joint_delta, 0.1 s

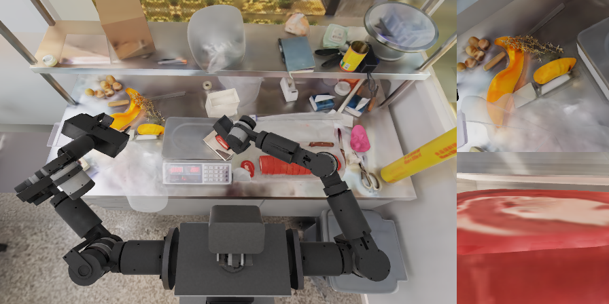R joints 11 112 149 42 120 -55 -78, 479 31 149, 24 26 -93, -65 -67 -36, 69. L joints -24 46 118 113 91 136 -31, 422 406 386, 75 -2 -66, -33 -88 -35, 86. Camera -3 25 1098, 41 -2 -91, 1 -100 2

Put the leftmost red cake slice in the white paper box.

R500501497501500502507517
